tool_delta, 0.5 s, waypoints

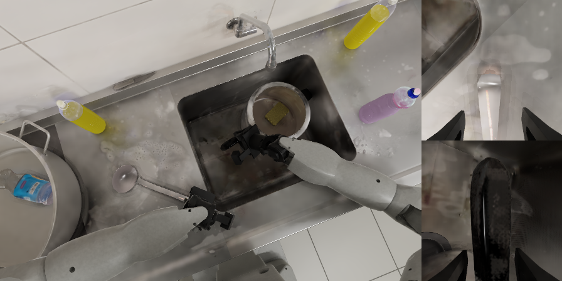R 110 1014 172, -54 79 28, -45 -55 70, 41. L -39 856 -63, -8 100 0, -38 -3 -92, 49. Camera 1197, 0 99 16, 100 0 0

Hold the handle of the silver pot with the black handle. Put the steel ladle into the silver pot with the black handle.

R500500500500500500474 L498499521499500500499
